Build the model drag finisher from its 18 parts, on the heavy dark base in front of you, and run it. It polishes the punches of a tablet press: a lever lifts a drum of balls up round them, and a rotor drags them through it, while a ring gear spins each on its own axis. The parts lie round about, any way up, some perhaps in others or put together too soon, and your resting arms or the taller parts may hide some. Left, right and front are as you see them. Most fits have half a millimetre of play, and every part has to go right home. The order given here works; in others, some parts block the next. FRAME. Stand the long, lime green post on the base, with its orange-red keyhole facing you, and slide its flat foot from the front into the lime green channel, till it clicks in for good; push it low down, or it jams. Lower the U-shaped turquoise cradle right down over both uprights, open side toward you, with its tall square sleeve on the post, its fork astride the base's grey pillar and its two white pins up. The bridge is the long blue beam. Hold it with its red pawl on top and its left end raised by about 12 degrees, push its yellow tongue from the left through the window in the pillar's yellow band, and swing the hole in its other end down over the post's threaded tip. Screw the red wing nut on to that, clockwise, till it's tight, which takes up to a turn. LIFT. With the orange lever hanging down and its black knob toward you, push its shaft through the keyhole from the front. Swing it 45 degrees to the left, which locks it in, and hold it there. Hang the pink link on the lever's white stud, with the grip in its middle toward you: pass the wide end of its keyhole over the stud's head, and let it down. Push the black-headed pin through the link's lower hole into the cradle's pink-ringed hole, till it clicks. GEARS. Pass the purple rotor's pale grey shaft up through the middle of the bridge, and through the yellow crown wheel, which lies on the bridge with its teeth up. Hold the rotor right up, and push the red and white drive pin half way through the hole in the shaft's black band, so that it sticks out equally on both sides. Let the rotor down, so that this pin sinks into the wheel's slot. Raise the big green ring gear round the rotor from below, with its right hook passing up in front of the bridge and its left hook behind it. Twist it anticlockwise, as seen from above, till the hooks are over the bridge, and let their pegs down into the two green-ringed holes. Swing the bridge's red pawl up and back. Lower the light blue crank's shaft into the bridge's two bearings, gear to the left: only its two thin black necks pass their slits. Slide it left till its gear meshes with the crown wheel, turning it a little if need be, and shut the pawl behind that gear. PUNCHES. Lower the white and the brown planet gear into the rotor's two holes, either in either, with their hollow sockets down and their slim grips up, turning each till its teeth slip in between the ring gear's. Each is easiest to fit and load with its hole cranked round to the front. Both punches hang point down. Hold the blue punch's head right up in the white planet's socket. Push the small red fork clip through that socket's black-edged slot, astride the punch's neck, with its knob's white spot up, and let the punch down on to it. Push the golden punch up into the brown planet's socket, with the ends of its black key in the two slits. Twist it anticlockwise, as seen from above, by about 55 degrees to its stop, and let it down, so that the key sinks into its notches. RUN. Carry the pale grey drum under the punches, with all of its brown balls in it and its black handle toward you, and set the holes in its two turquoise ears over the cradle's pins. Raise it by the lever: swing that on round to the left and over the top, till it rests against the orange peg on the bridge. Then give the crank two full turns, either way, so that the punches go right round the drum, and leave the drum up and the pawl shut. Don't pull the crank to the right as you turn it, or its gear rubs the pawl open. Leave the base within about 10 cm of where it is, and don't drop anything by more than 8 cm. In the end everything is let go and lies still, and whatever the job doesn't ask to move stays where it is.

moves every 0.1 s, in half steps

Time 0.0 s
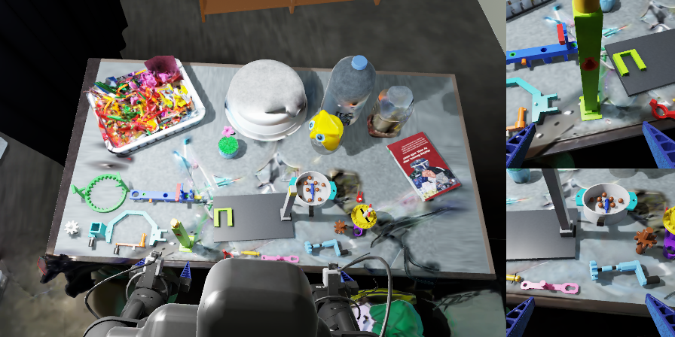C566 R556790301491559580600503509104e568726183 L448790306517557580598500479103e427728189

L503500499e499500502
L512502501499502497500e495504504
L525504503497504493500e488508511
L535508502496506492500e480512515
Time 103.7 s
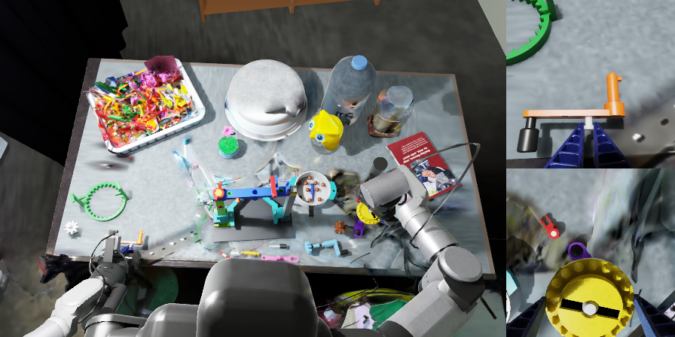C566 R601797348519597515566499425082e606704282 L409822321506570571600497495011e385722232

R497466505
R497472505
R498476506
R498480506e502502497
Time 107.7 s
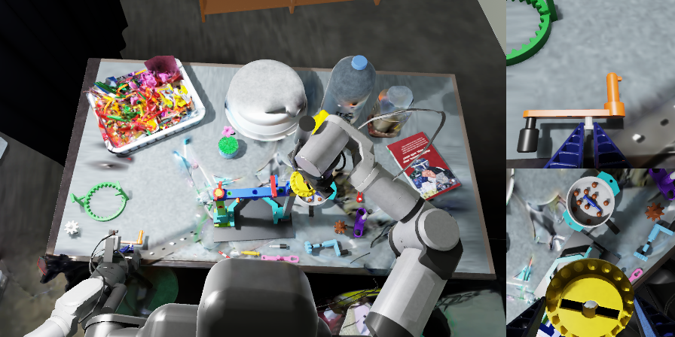C566 R541752353506598517565509425082e587688300 L409822321506570571600497495011e385722232

R461494504
R459494506499500497490
R447492507e446478521
R428488509e436472522
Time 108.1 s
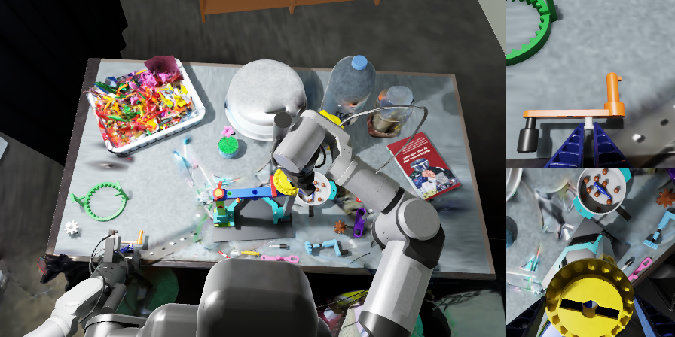C566 R530750354507598517565509425082e578686304 L409822321506570571600497495011e385722232

R464492509
R468498504499502497490
R458500505
R443498505498502499490
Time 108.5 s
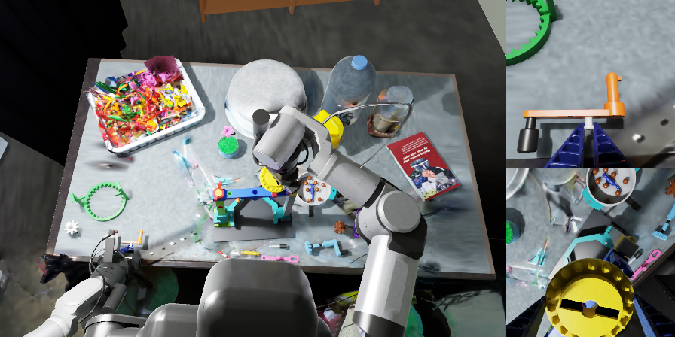C566 R521749355508598516565508424082e568684307 L409822321506570571600497495011e385722232

R449498506499504497490
R453506501499506494490e439484507
R455516498497508493490e439486504
R460520499497510493490
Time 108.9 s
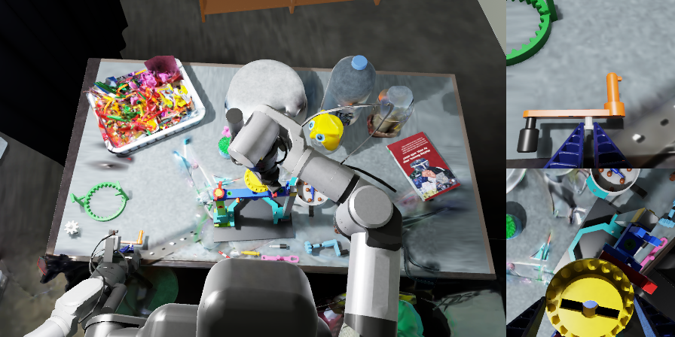C566 R510751355512598514561504421082e556682308 L409822321506570571600497495011e385722232

R458522498497510493490
R477512499498506496490
R496518495498508496490
R506528492499512494490
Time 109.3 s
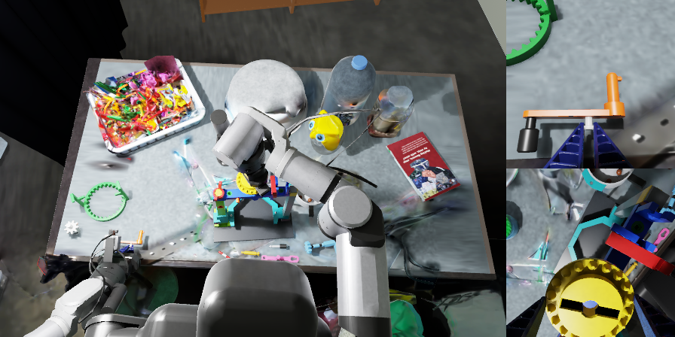C566 R506754354516598512556501417082e549683308 L409822321506570571600497495011e385722232

R502528489498508496490
R504522491498506496490e496496499
R503520492498506496490e494494498
R507516497501504496490
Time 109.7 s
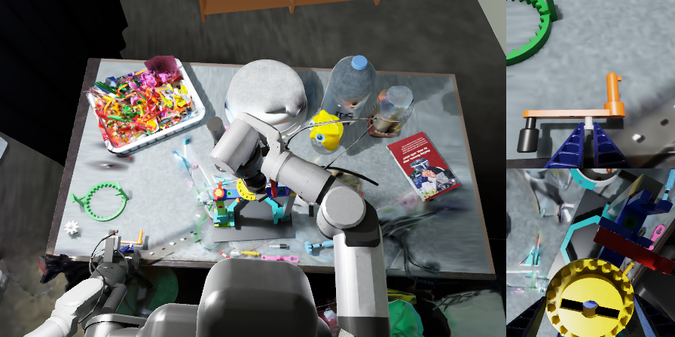C566 R507759352519598510552499415082e547684308 L409822321506570571600497495011e385722232

R502514497499504497490
R502514497
R502510497499504497490
R504510498
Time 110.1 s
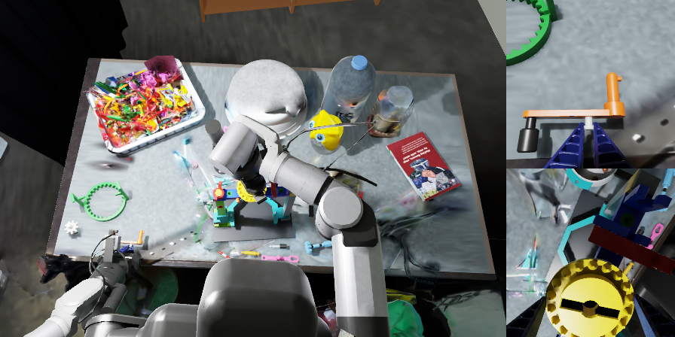C566 R507761351520598509550498414082e546684308 L409822321506570571600497495011e385722232

R505512496
R505512496498504499490
R504508498e496494499
R503504499e497492501
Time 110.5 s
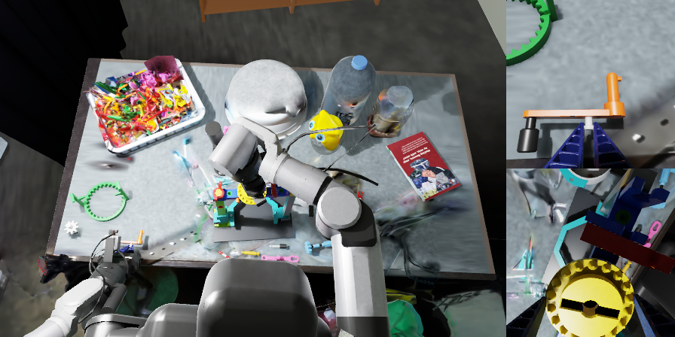C566 R507762350521598507549496413082e546685308 L409822321506570571600497495011e385722232

R504500505
hold
hold
hold
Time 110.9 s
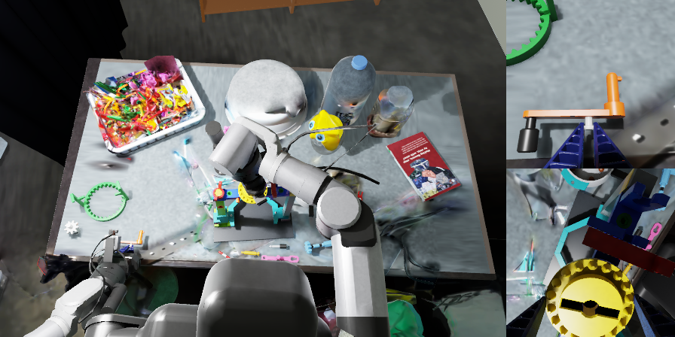C566 R507762350521597508549497413082e546684308 L409822321506570571600497495011e385722232

hold
R504506501
R507508500
R508506498
R507506500503500499490
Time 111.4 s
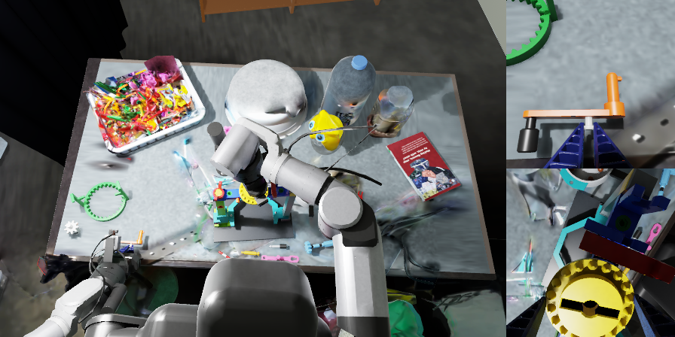C566 R508763350521597508549497413082e547685308 L409822321506570571600497495011e385722232

R509508501
R509508501
R506506502
R503508499
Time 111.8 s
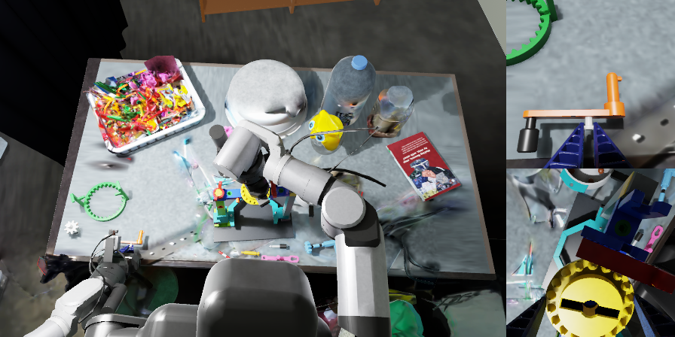C566 R509765350521597509549498413082e548685308 L409822321506570571600497495011e385722232

R502506501
hold
hold
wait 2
R502502501501500498514
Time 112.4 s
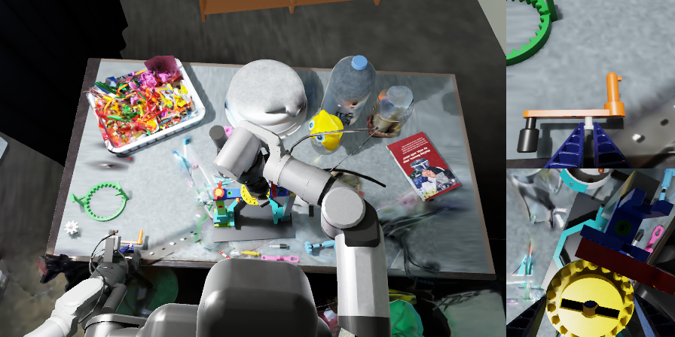C566 R509765350521597509549498413083e549685308 L409822321506570571600497495011e385722232

R503502499501500498512
R501500498500500500509
hold
hold
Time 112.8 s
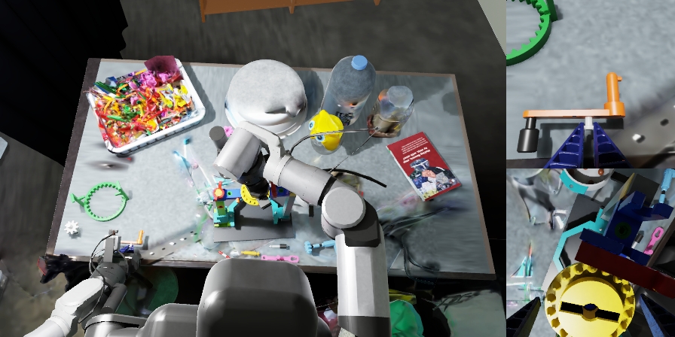C566 R510765351521597509549498413093e549685308 L409822321506570571600497495011e385722232

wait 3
R495472497
R490444493
R496452468500510510489
R505476440499522519489
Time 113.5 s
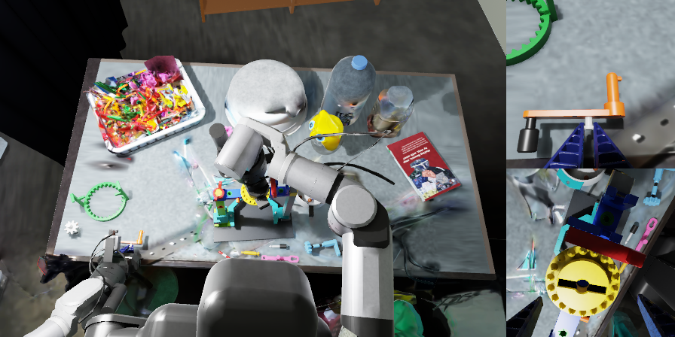C566 R509757346517598508543500410086e554681308 L409822321506570571600497495011e385722232

R508494450495514514493
R505502450497512515488
R511506442497522522488
R519516433497522525482
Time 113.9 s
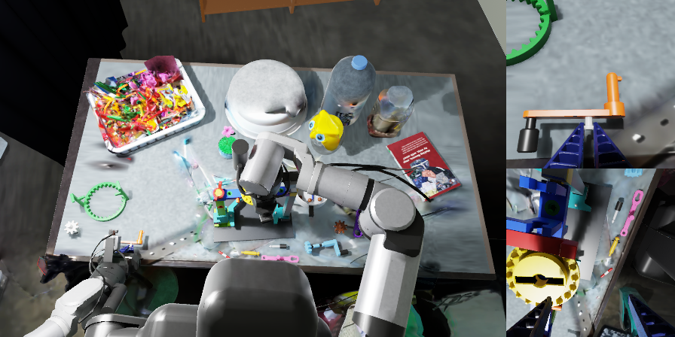C566 R511758335504600504529503404070e571681306 L409822321506570571600497495011e385722232

R517524436497522525487
R519534440497522525481
R521542449500522524487
R525552454500522524481
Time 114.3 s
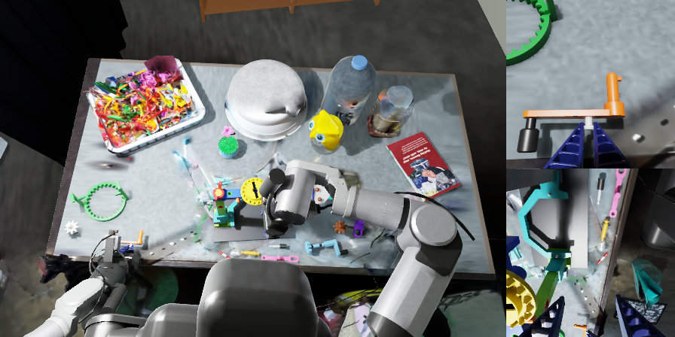C566 R515765324486599505510507401046e589686299 L409822321506570571600497495011e385722232

R524558458499522526487
R517538473497514515493
R515540474498514513490
R516550477501520520490
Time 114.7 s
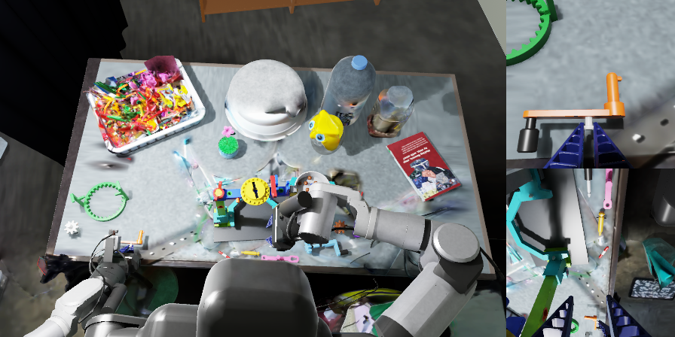C566 R518774320472596509496508400030e601692290 L409822321506570571600497495011e385722232

R521546473498514513494e540534457
R516546480498514513500e534536458
R515556486499520519500
R520550482498516513500
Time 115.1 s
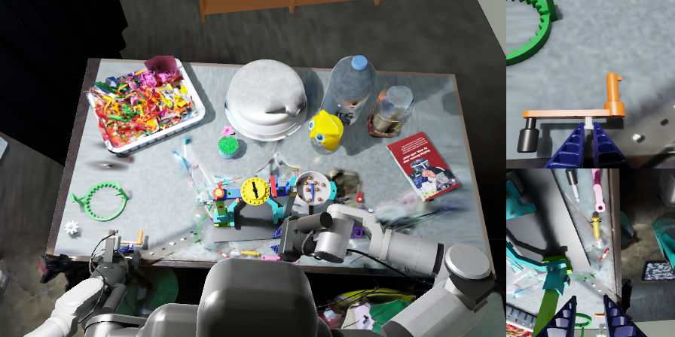C566 R522784316463592512484507402027e609699280 L409822321506570571600497495011e385722232

R519550484498516513500
R517560490500520517500
R522560486496518512500
R520558489496520512500
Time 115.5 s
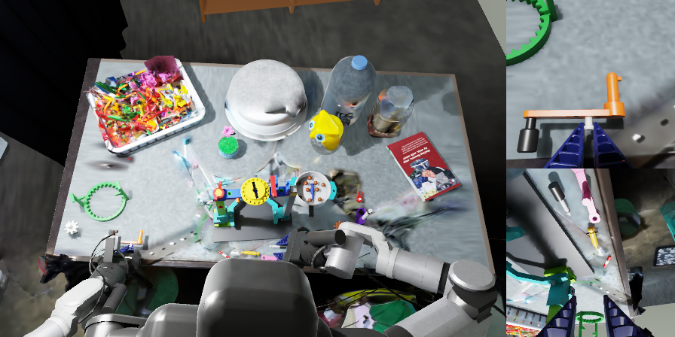C566 R525794315455587518471504404027e612704272 L409822321506570571600497495011e385722232

R519564496500524514500
R517556490499520509500e506546456
R516556491499522509500e502554448
R515560496502528511500
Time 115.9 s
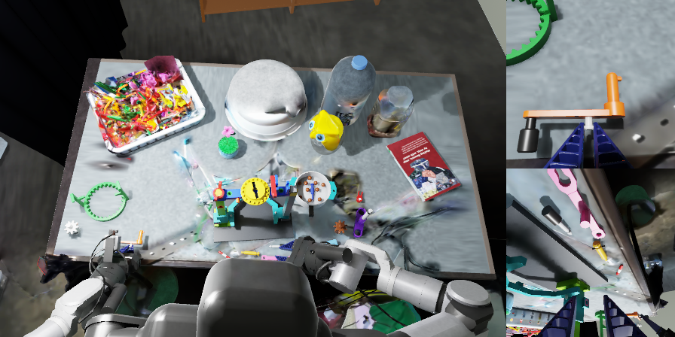C566 R528806314451583526455502411027e613714263 L409822321506570571600497495011e385722232

R517548490500522507500
R511538491499520504500
R510538500502522504500
R510542492501520506500
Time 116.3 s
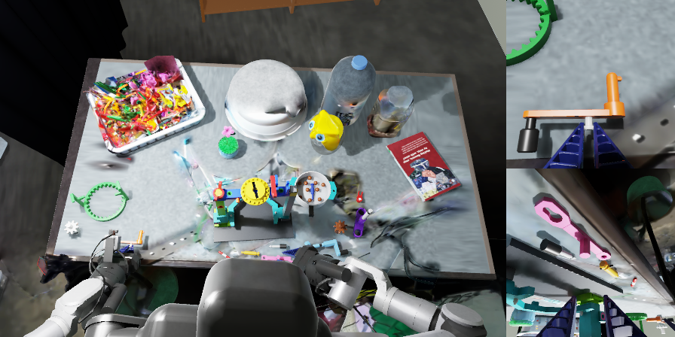C566 R530814313453581534444501417027e612722254 L409822321506570571600497495011e385722232

R508526496499514504500
R508522496499512502500
R506520499502512501500
R506522495502512501500
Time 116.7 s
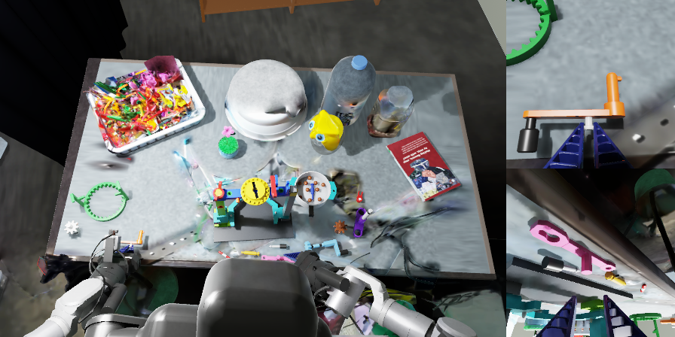C566 R531819312455580539435501424027e610728246 L409822321506570571600497495011e385722232

R507516497502510501500
R504514498500508500500
R503512499500506500500
R503512499499506502500
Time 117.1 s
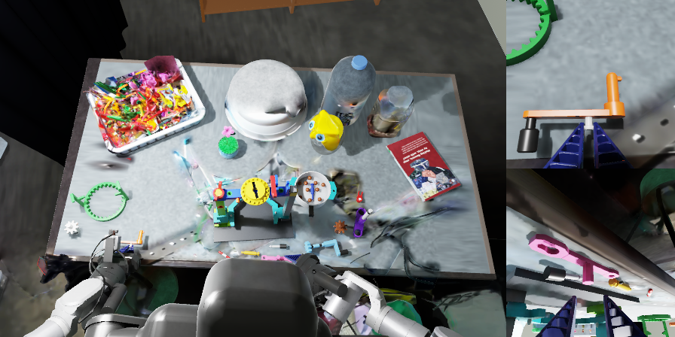C566 R532821312456580542431501427027e607731242 L409822321506570571600497495011e385722232

R506510499502506501500
R503510499502506501500
R501508498
hold
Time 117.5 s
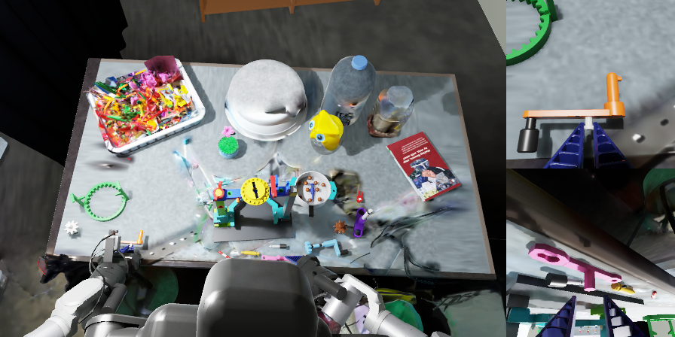C566 R532823312457579544429500429027e606733240 L409822321506570571600497495011e385722232

hold
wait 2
R492516509
R483532517
R482532519
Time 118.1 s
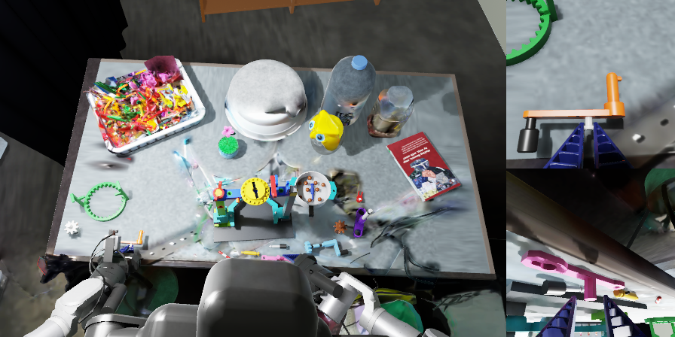C566 R530827314457579544429500430027e603736242 L409822321506570571600497495011e385722232

R487528515
R492516509
R496508502
R497502501500500500473
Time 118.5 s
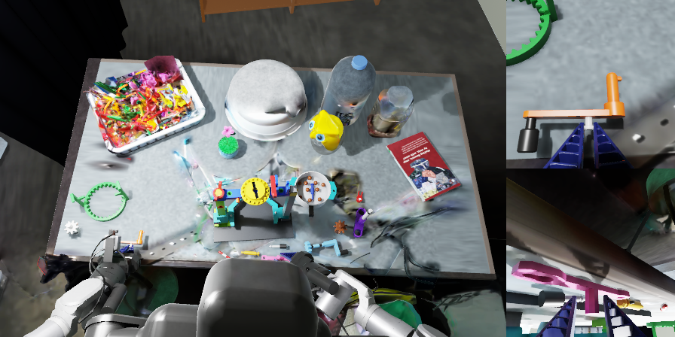C566 R529830316457579544429500430027e601738244 L409822321506570571600497495011e385722232

R498500499500500500473
R500500500500500500487
R500500500500500500490
R500500500500500500490
R500500500500500500490
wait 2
R500482500
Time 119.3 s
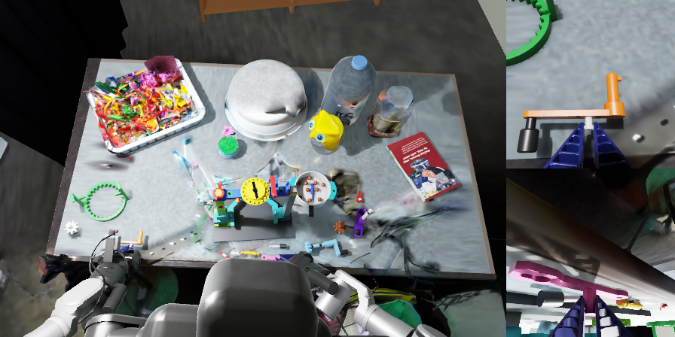C566 R529829316457579544429500430012e601738244 L409822321506570571600497495011e385722232

R500466500
R498456499
R498456499
R498474499
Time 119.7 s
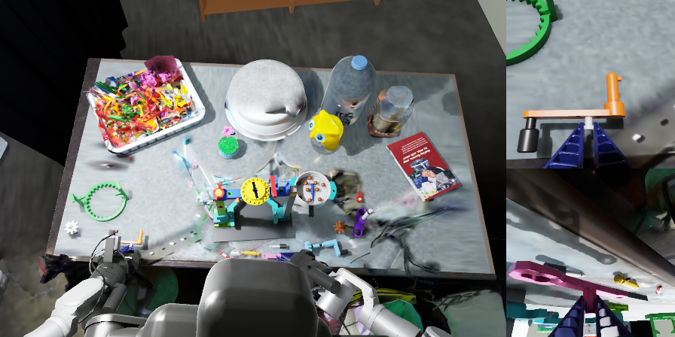C566 R529821316457579544429501430011e604735243 L409822321506570571600497495011e385722232

R499492502
hold
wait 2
R493496500508490491490
R486492500517482483490
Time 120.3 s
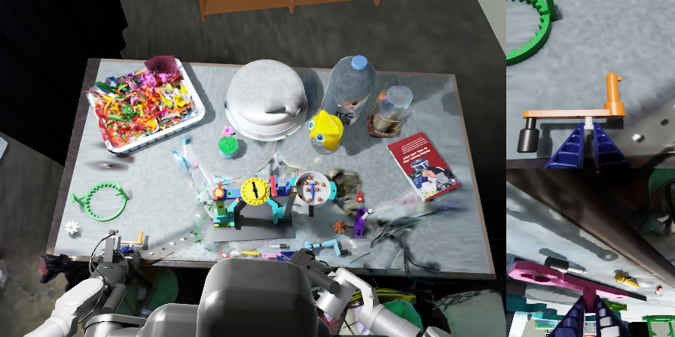C566 R528821316459579546432507427011e604735242 L409822321506570571600497495011e385722232

R477488499521478480490
R480488498521478480490
R480488498520478482490
R480490498520480482490
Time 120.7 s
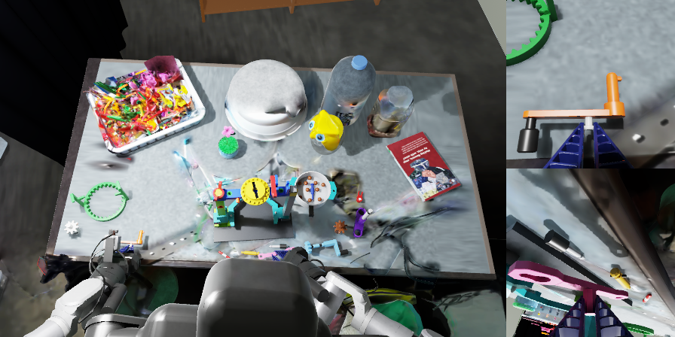C566 R525818317463577552447528420011e602737241 L409822321506570571600497495011e385722232

R478490500521480480490
R478490497520478482490
R478488497520478482490
R480488501521478480490e485512490
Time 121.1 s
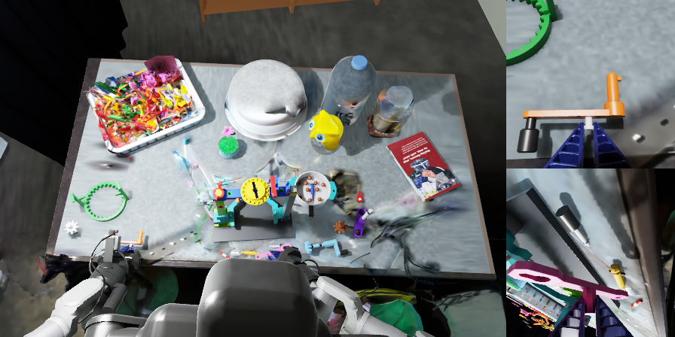C566 R521816317465574558466547419011e600739240 L409822321506570571600497495011e385722232

R477488501521478480490
R481490499521480480490
R480488498521480480490
R478490497520480482490
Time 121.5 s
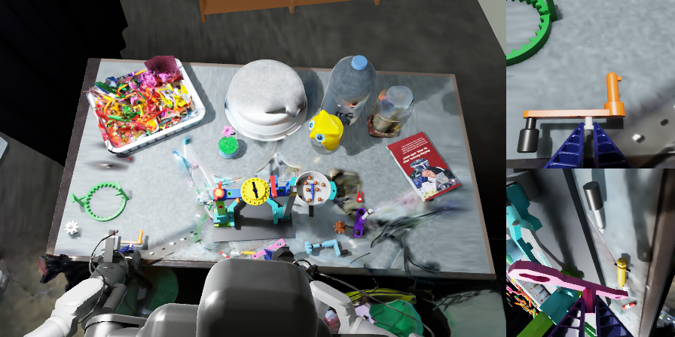C566 R517814317467569564486563424011e597742239 L409822321506570571600497495011e385722232

R480490498520478482490
R478490500519478479490
R480488501521478480490
R477486501521478480490
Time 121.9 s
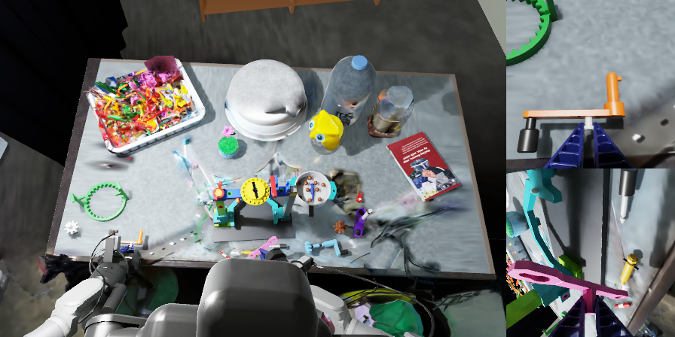C566 R513811318466564569508575434011e596743240 L409822321506570571600497495011e385722232

R478488500521478480490
R477488501521478480490
R480490498521480480490
R480488501521480480490e491506496
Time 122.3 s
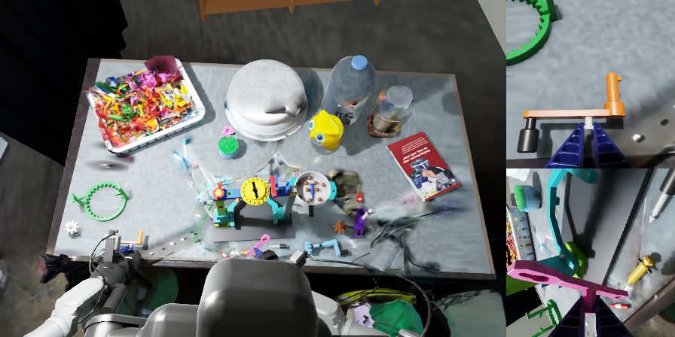C566 R510809318465559573527581447011e595743241 L409822321506570571600497495011e385722232

R480490498520478482490
R481490499520478482490
R481490499521478480490
R480488501521478480490
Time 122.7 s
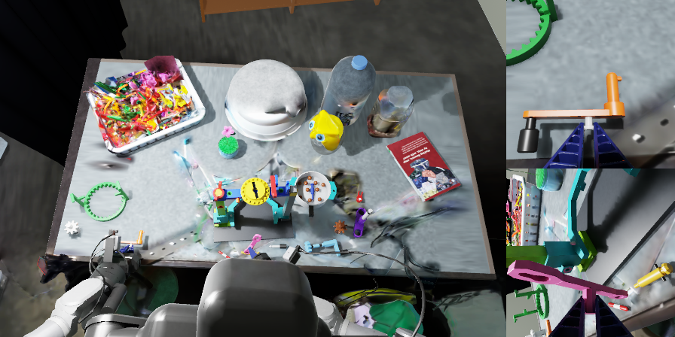C566 R505806318460552575547582468011e594744242 L409822321506570571600497495011e385722232

R478490500521478480490
R480490501522480479490
R481492499518482481490
R483492500515484486490
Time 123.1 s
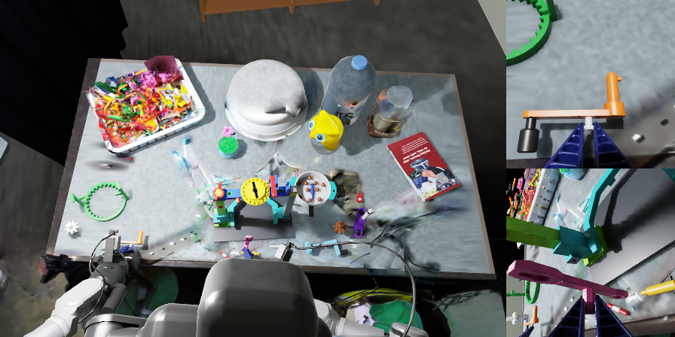C566 R501804318457548577562578487011e593744245 L409822321506570571600497495011e385722232

R487492501514486487490
R491496499507492493490
R493496500507492493490
R493496500510490490490
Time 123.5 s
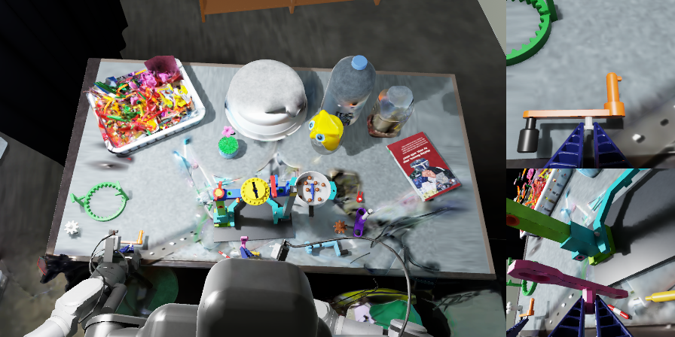C566 R499803318454545576567574497011e593744247 L409822321506570571600497495011e385722232

R490494500510490490490e498502499
R493496500507492493490e498502496
R496498499505494496490
R497498501505496496490
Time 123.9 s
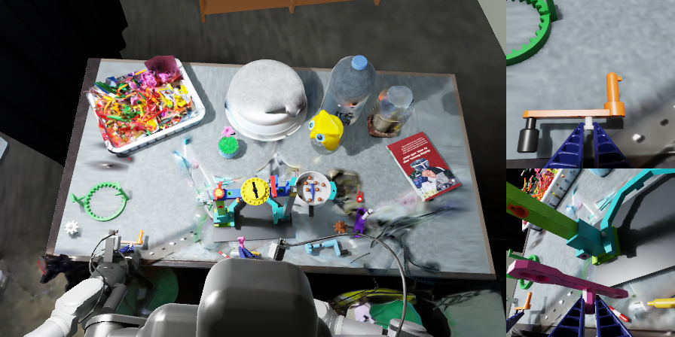C566 R498802318452544576571570504011e593744247 L409822321506570571600497495011e385722232

hold
hold
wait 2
L525490503500500486490
L550482505500498471490
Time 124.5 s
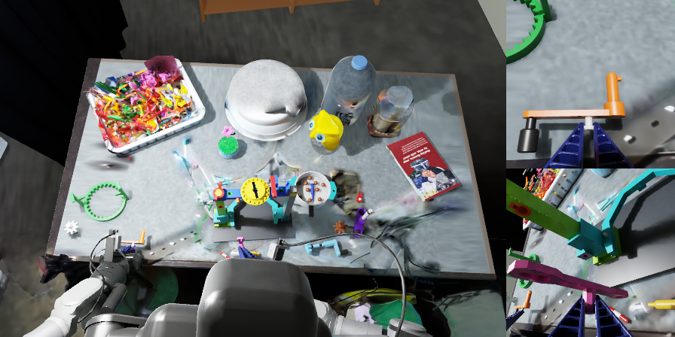C566 R498802318452543576571570505011e593744247 L413821322511569571599489496011e385722232

L560476508502498465490
L561476506501498464490
L561478506501496464490
L560476508502496465490
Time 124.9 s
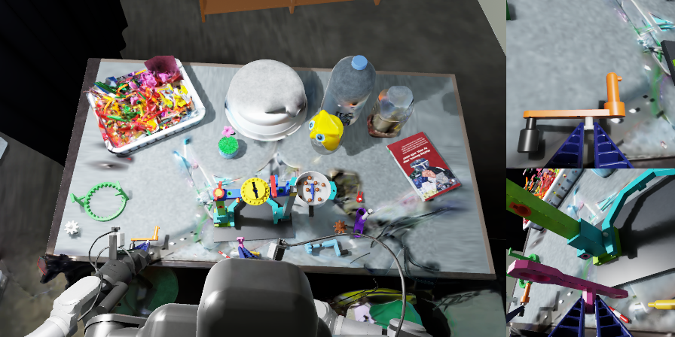C566 R498802318452543576571570505011e593744247 L425816323527564572593464497011e386723230

L560478505501496464490
L559478507499496466490
L556478507501496467490
L558476508502498465490
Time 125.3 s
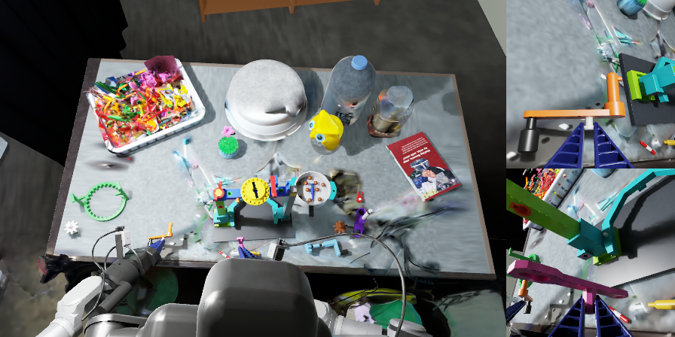C566 R498802318452543576571570505011e593744247 L438811324541555573581442498011e389726229

L556480507501496464490
L558480508499496466490
L558478508499496466490
L559478507501496464490
